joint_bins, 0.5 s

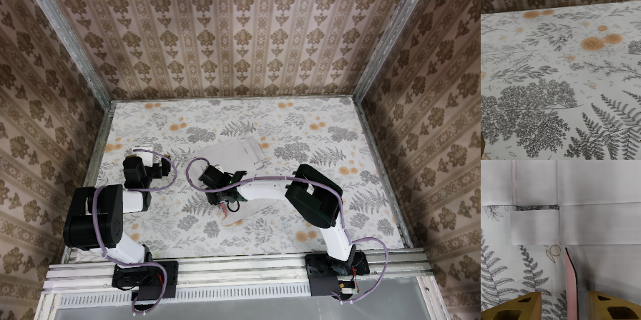R joints 59 118 75 -21 8 35, 264 85 18, 34 29 -89, 39 -91 -15, 25. L joints 3 91 23 45 2 5, 393 321 84, 91 2 -41, -1 -100 -6, 93. Camera -146 25 935, 52 -3 -86, -5 -100 1

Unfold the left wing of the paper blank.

129 128 128 129 129 129 68 128 128 128 128 128 128 255
